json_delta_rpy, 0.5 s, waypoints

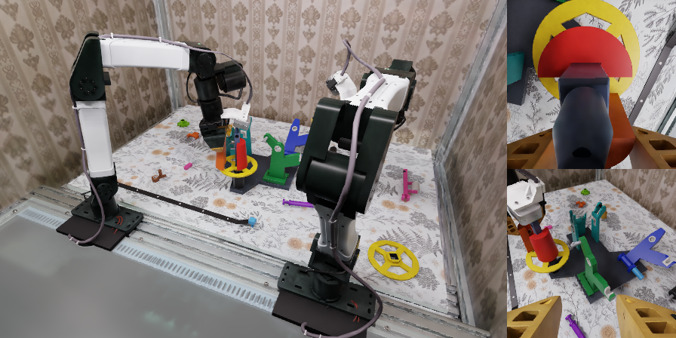R 270 -205 276, 42 79 -45, 89 -46 1, 39. L 237 63 166, 2 -16 -99, -94 -34 3, 47. Camera -405 -304 598, 76 31 -58, 38 -92 0

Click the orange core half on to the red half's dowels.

{"right": {"position": {"x": -0.4, "y": -0.2, "z": -0.7}, "rotation": {"roll": -0.3, "pitch": 0.2, "yaw": 0.5}, "grip": 0.43}, "left": {"position": {"x": 4.2, "y": -5.7, "z": 10.5}, "rotation": {"roll": -1.6, "pitch": -1.9, "yaw": 0.4}, "grip": 0.02}}
